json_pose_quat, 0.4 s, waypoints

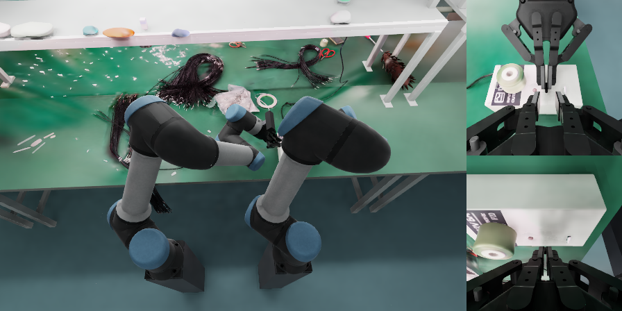R 469 -302 97, 3 71 -71, -100 4 -1, 4. L 469 -249 117, -2 -71 -71, -100 3 0, 21. Camera -182 -23 1049, 53 -1 -85, -4 -100 -1
{"right": {"position": [0.469, -0.302, 0.097], "rotation": [0.279, -0.640, 0.666, 0.264], "gripper": 0.004}, "left": {"position": [0.469, -0.249, 0.117], "rotation": [0.275, 0.641, -0.664, 0.267], "gripper": 0.021}}

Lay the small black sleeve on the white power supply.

{"right": {"position": [0.468, -0.301, 0.090], "rotation": [0.277, -0.641, 0.664, 0.266], "gripper": 0.000}, "left": {"position": [0.469, -0.247, 0.118], "rotation": [0.273, 0.641, -0.666, 0.266]}}
